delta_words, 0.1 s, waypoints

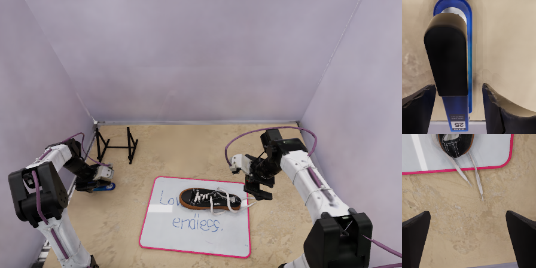R 196 713 355, -36 93 7, 15 -2 99, 89. L -480 846 429, 26 97 0, 3 -1 -100, 55. Camera 876, -1 76 65, 100 1 0

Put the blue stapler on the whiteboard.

R down 1 near 2 tipnear 1 cw 1 tipleft 1 open 1 L up 1 ccw 1 close 1
